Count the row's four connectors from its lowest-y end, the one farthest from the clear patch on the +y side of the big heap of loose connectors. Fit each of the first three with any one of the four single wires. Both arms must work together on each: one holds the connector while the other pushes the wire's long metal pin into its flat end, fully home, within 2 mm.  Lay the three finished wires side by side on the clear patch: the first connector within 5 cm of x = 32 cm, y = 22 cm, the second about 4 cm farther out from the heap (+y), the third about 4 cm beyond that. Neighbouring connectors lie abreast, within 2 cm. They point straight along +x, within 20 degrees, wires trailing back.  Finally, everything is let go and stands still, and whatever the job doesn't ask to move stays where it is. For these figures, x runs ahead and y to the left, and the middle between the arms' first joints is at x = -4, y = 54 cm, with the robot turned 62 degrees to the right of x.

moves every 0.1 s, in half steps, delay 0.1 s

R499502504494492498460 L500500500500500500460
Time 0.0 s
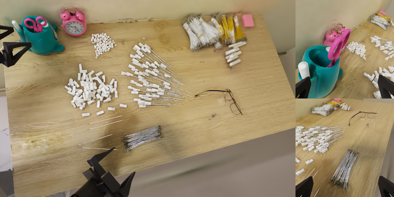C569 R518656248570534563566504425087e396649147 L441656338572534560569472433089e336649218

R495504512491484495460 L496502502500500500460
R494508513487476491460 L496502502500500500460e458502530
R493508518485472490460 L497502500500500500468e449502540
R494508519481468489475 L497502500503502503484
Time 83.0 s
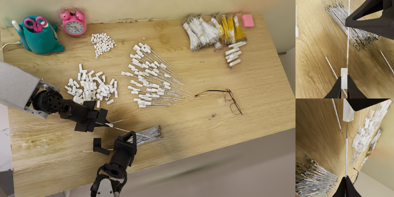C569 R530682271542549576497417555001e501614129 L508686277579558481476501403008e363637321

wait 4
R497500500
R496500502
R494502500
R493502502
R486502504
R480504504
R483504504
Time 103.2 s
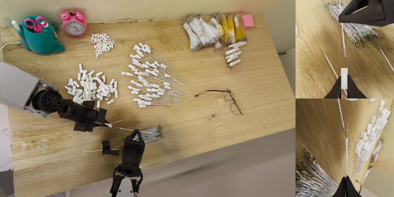C569 R533685274526553581498417555001e503613131 L507687278579558480475500403008e362637321

R490502502
R490502502
R492500503
R495500503
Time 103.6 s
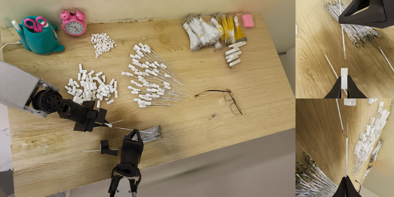C569 R532684274526552581498416555001e503613131 L507687278579558480475500403008e362637321

hold
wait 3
R501500496500504500499
R504498493500506497499
R502496491500508494499
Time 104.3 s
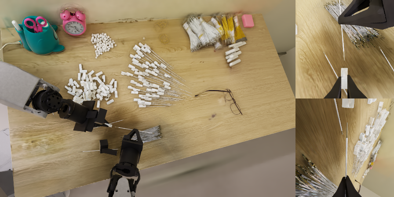C569 R532684274527552581498416555001e503613131 L507687278579558480475500403008e362637321

R504494493501510493499
R504494493500510494500
R502496491500508494499
R498496496
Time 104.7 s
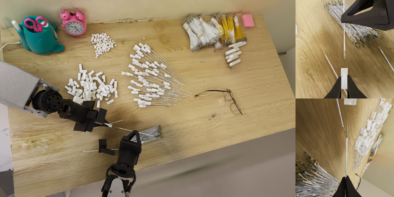C569 R533684272536551578498417555001e502614130 L507687278579558480475500403008e362637321

R493500499
R490500502
R492500503
R490500502
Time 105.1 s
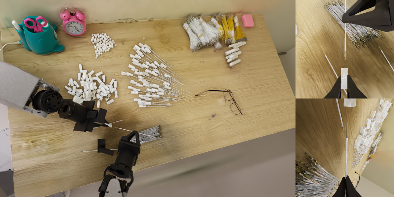C569 R532684272537550578498416555001e501614130 L507687278579558480475500403008e362637321

R489502504
R490502502
R494500500
hold
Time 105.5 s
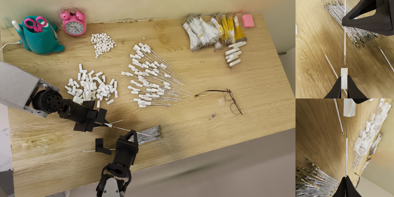C569 R530684273536550578498416555001e501614130 L507687278579558480475500403008e362637321

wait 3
R500500500
R496500502
R495502503
R493502502
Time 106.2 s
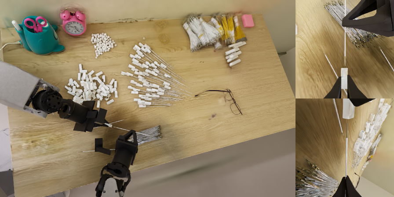C569 R530684273537550578498416555001e501615130 L507687278579558480475500403008e362637321

R493502502
R492502501
R489502504
R483504504
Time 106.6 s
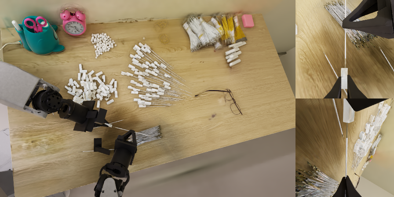C569 R529684273537550578498416555001e501615130 L507687278579558480475500403008e362637321

R486504504
R486504504
R486502504
R489502504
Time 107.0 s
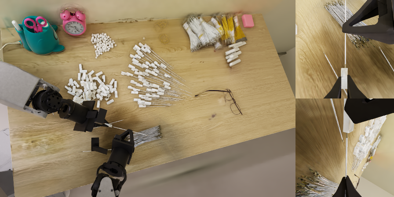C569 R527684273537550578498416555001e500616130 L507687278579558480475500403008e362637321

R486504504
R486504504
R487504502
R483504504
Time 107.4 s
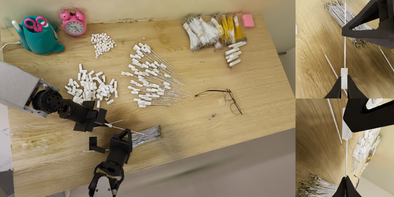C569 R525684274537550578498416555001e500616131 L507687278579558480475500403008e362637321

R483506504
R486504504
R485506502
R482504503
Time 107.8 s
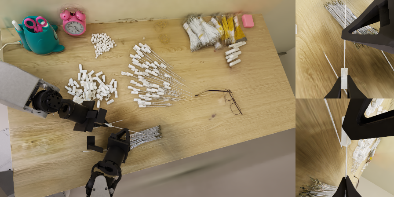C569 R524685274538550578498416555001e500617131 L507687278579559480475500403008e362637321

R485504502
R480506504
R475506507
R476506506
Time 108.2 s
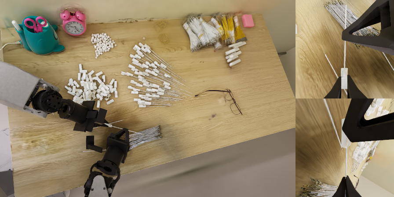C569 R523685274539550578498416555001e499617131 L507687278578559480475500403008e362637321

R476506506
R478506504
R478506504
R478506504
R479506506
R500500500500500500499
R500500500
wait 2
R497502500500500500514
R497502500500500500514
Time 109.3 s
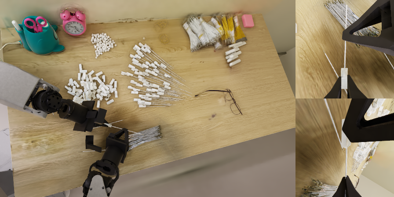C569 R523685274540550577498417555003e499618131 L507687278578559480475500403008e362637321

R497500500500500500511
R511496499 L498504499
R515494498 L497506497
R510498498 L498504499
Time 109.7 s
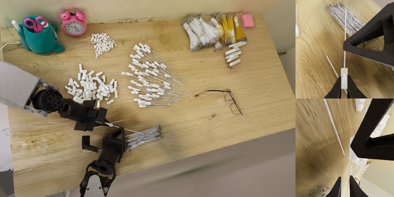C569 R520686275538551578498417555011e499618131 L508686278579558480476500403008e362637321

R504488483
R501476469
R514468454
R523472446
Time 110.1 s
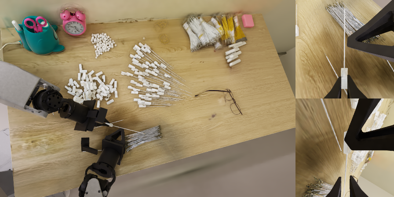C569 R520683272538550578497416555011e499615129 L508686278579558480476500403008e362637321

R520484465
R509494484
hold
R495500503
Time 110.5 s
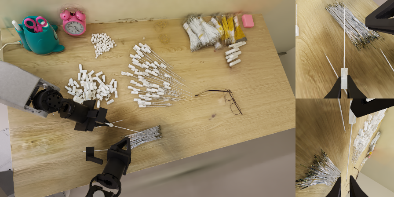C569 R524680265540550577497417556011e500610123 L508686278579558480476500403008e363637321

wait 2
L500498500e498502499
L501492498497500497493e495502496
L503488497497502495493e492506493
L505480497495502490493e489508491
